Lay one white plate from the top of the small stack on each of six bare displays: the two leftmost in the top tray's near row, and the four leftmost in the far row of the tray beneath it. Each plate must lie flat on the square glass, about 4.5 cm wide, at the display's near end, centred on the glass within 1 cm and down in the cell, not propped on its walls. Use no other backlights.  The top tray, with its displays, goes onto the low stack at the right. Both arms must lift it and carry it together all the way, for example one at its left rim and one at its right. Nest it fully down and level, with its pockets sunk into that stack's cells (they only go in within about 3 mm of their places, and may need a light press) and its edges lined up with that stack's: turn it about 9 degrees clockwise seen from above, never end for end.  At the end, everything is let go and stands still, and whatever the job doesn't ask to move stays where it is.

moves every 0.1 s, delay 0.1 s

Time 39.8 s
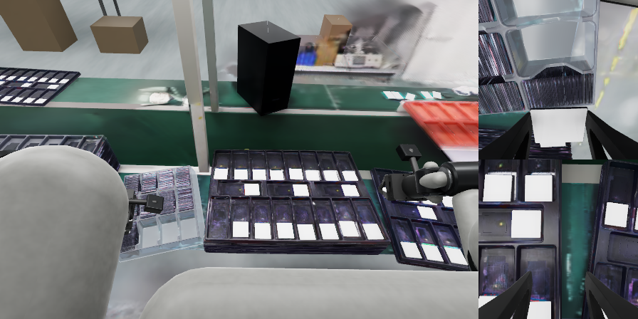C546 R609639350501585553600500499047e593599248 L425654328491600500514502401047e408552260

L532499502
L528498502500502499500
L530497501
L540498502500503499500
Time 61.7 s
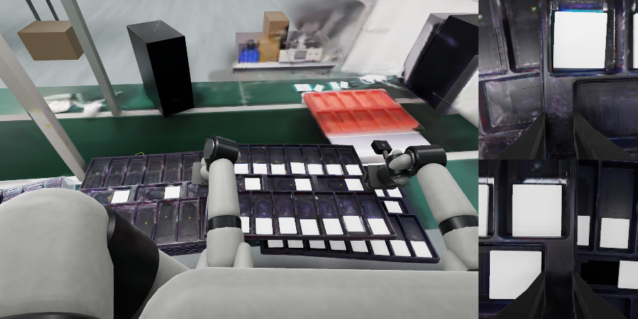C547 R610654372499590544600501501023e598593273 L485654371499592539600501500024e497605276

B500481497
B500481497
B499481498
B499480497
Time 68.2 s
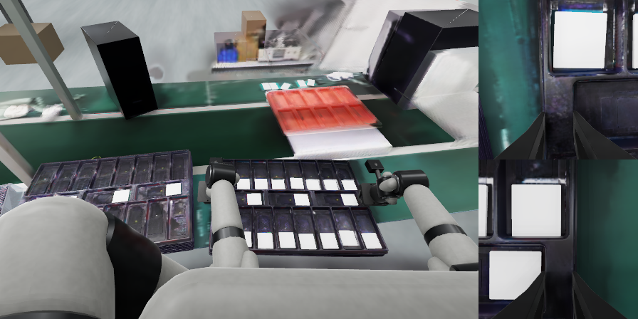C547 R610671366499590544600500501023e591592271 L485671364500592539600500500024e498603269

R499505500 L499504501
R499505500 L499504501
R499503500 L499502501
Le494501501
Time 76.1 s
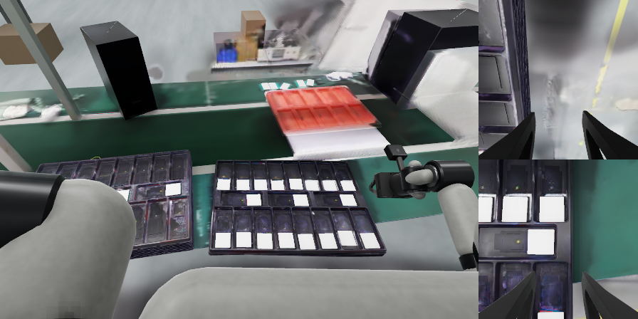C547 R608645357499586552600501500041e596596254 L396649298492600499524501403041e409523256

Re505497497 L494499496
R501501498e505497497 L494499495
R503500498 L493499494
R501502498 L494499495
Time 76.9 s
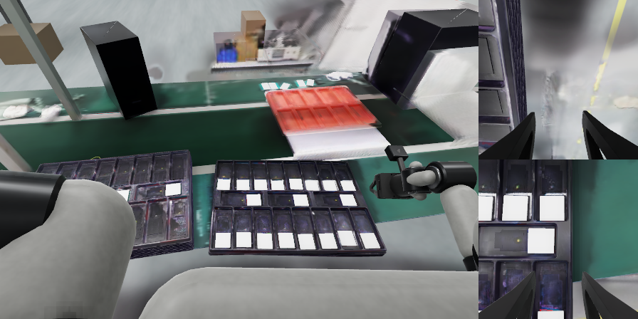C547 R608645356499585552600501500041e597596253 L393649296492600499525501403041e409522256

hold
hold
hold
B500504501
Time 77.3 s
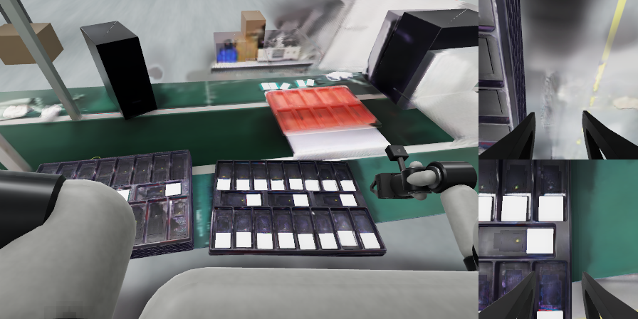C547 R608644356499585552600501500041e597596253 L393649295492600499525501403041e409522256

B501509501
B502513501
B503517502
B503519502
B503519502
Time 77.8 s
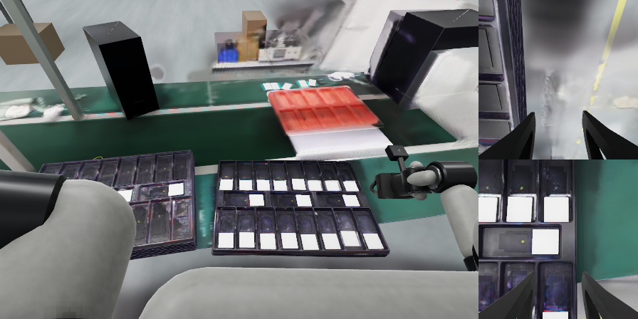C547 R603645356499585552600501500041e591596252 L387649296492600499525501403041e403522257

B503519502
B504519502
B504519502
B504519502
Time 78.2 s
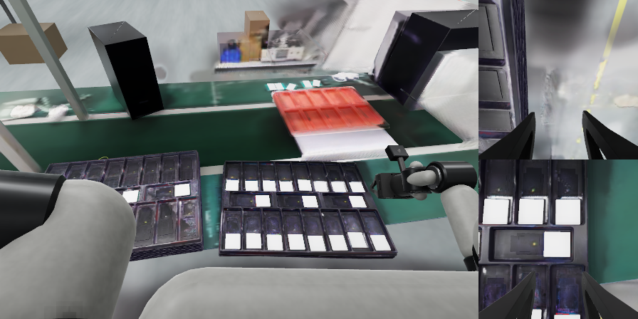C547 R608645358499585552600501501041e597596254 L393649295492600499526501403041e409522256

B504519501
B503519501
B503519502
B503519502
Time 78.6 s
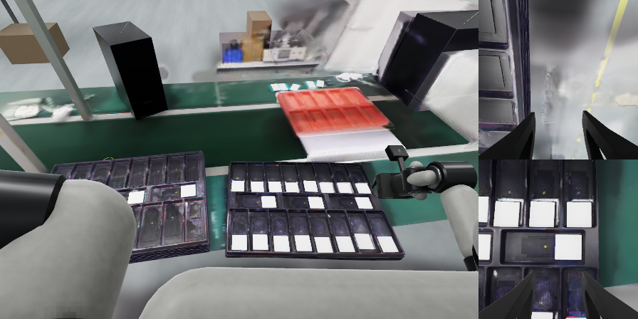C546 R608642359499585552600501500041e597594255 L393647298492600499525501403041e409520259

B504519502
B504519502
B504520502
B504520501
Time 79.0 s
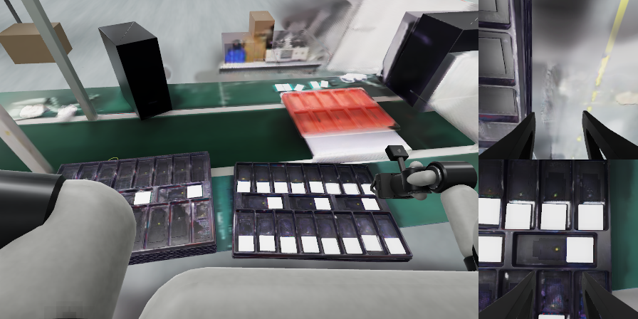C548 R608642360499585552600501500041e597594256 L392647299492600499525501403041e409520260

B503520501
B503519501
B503519502
B504519502
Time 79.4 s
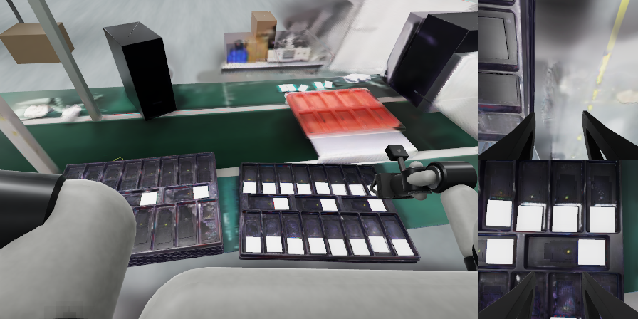C546 R606644355500585552600501499041e594595252 L390649296492600499524501403041e407522257

B504519502
B504519502
B504519502
B504519502
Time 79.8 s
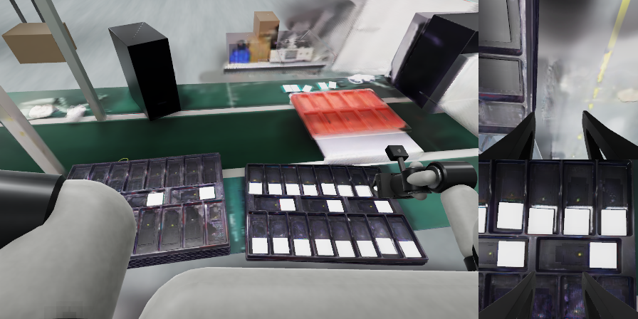C546 R607644360499585552600501501041e596596256 L392649298492600499526501403041e408522259

B504519502
B503519501
B503519501
B503519501
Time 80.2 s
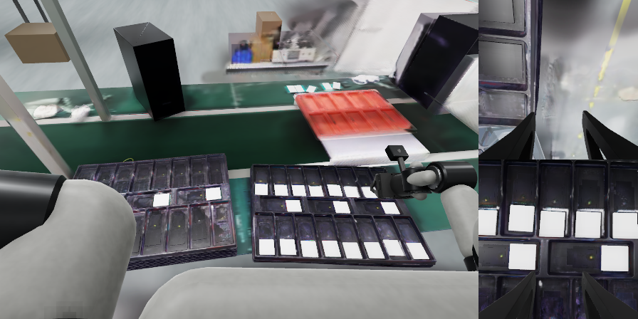C547 R609645358499585552600501500041e597596254 L393649298492600499525501403041e409522259

B504519502
B504519502
B504519502
B504519502
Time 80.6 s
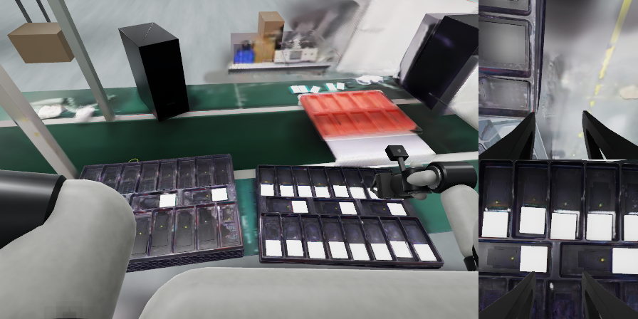C547 R605646356499585552600501500041e594597253 L389650295492600499525501403041e406524256

B503519502
B503519502
B503519501
B504519501
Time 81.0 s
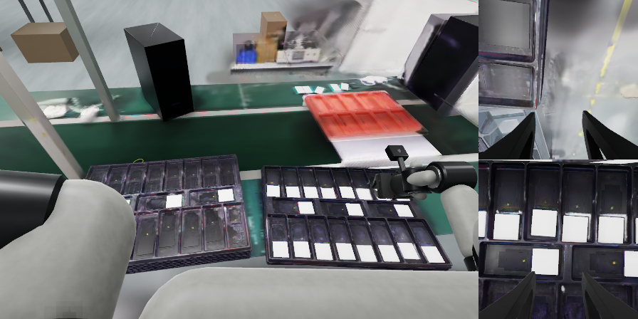C546 R609647359500585552600501499041e597599256 L392652300492600499525501403041e409525261

B504519502
B504520502
B504520502
B504520502
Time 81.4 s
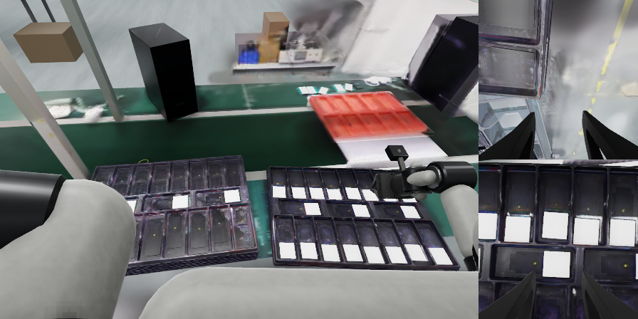C546 R608644359499585552600501501041e597595256 L393648297492600499526501403041e409522258

B504519502
B503519502
B503519501
B503519501
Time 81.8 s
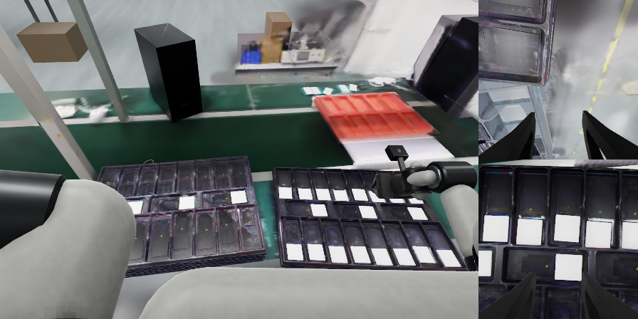C547 R607645357500585552600501499041e595597254 L391650298492600499524501403041e407523259

B504519502
B504519502
B504519502
B504519502
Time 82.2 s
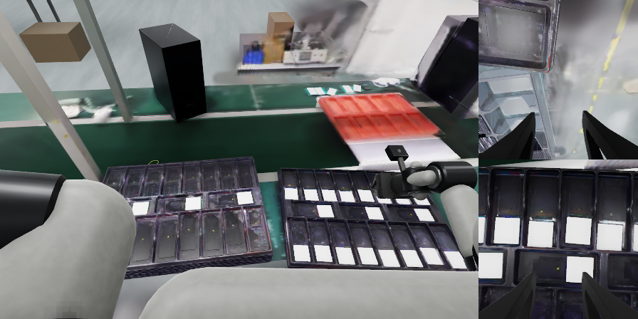C546 R604643356500585552600501498041e591595253 L387648300492600499523501403041e403521261

B503519501
B503519502
B503519502
B504519502
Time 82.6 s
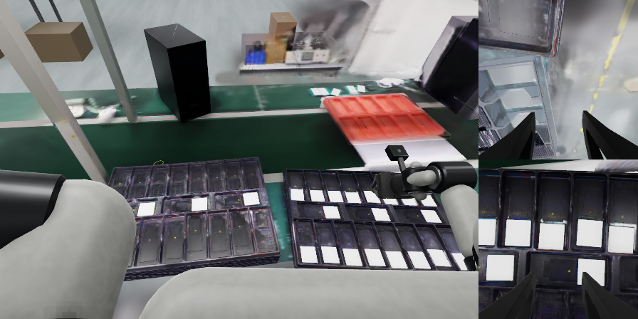C546 R605640362499585552600501500041e594591258 L390644301492600499525501403041e407517262

B504519502
B504519502
B504519502
B504519501
